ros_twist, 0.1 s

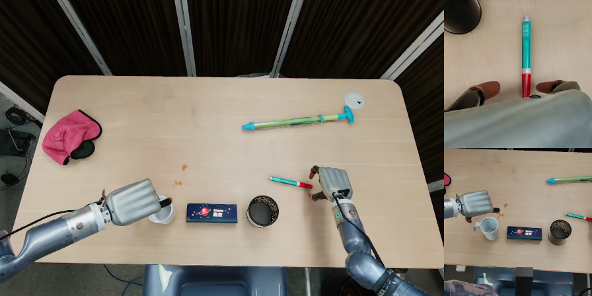R 423 -288 70, 8 48 -87, 99 -16 1, 46, tips -6 92 122, -15 131 143, -20 84 86, -32 86 70, -46 89 58. L 313 178 208, -1 -1 -100, 42 -91 0, 95, tips 4 71 137, 15 152 141, 21 81 89, 33 83 70, 50 84 62. Camera 217 -14 892, 36 2 -93, 5 -100 0

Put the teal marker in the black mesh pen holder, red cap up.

right_twist: {linear: {x: 0.025, y: -0.008, z: -0.024}, angular: {x: 0.00, y: 0.04, z: -0.03}}
right_gripper: {position: 0.045}
right_thumb: {thumb_x: 0.000, thumb_y: 0.000, thumb_z: 0.000}
right_index: {index_x: 0.000, index_y: 0.000, index_z: 0.000}
right_middle: {middle_x: 0.000, middle_y: 0.000, middle_z: 0.000}
right_ring: {ring_x: 0.000, ring_y: 0.000, ring_z: 0.000}
right_little: {little_x: 0.000, little_y: 0.000, little_z: 0.000}
left_twist: {linear: {x: -0.007, y: 0.036, z: 0.010}, angular: {x: 0.00, y: 0.00, z: 0.00}}
left_gripper: {position: 0.101}
left_thumb: {thumb_x: 0.000, thumb_y: 0.000, thumb_z: 0.000}
left_index: {index_x: 0.000, index_y: 0.000, index_z: 0.000}
left_middle: {middle_x: 0.000, middle_y: 0.000, middle_z: 0.000}
left_ring: {ring_x: 0.000, ring_y: 0.000, ring_z: 0.000}
left_little: {little_x: 0.000, little_y: 0.000, little_z: 0.000}
